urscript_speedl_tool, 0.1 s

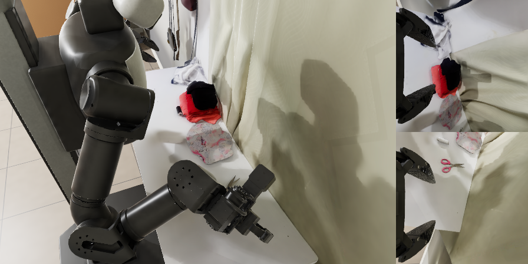R 155 760 412, 40 85 35, 65 1 -76, 92. L -186 699 1223, 81 59 -1, -2 1 -100, 92. Camera 931, 0 70 71, 100 0 0

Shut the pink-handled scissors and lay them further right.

speedl(in_tool([-0.033, -0.179, 0.249, 0.09, -0.23, -0.11]), a=5) # right
rq_move(0) # right
speedl(in_tool([0.000, 0.000, 0.000, 0.00, 0.00, 0.00]), a=5) # left
rq_move(0) # left
